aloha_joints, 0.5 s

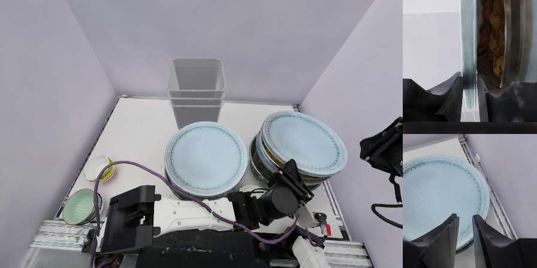R joints -26 47 85 -57 -2 0, 196 -394 402, 86 -38 -34, -40 -92 -1, 16. L joints -81 122 91 24 -28 85, 202 -276 255, 60 -79 -11, -8 7 -99, 15. Camera -12 0 711, 58 1 -81, 3 -100 1
[-1.415, 2.123, 1.594, 0.415, -0.489, 1.487, 0.18, -0.452, 0.821, 1.476, -1.003, -0.042, 0.000, 0.18]

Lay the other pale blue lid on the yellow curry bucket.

[-1.413, 2.139, 1.558, 0.464, -0.488, 1.495, 0.33, -0.452, 0.821, 1.476, -1.003, -0.042, 0.000, 0.17]
